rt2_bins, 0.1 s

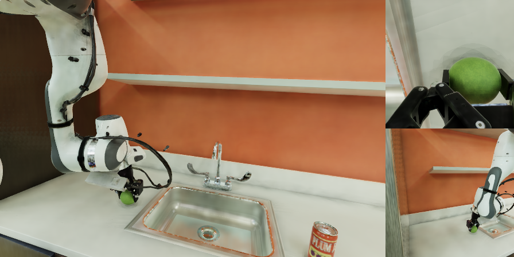R 509 53 26, 31 1 -95, -5 100 0, 58. Camera -72 -363 427, 95 28 -17, 29 -95 6

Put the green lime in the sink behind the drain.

0 127 127 131 128 128 128 199
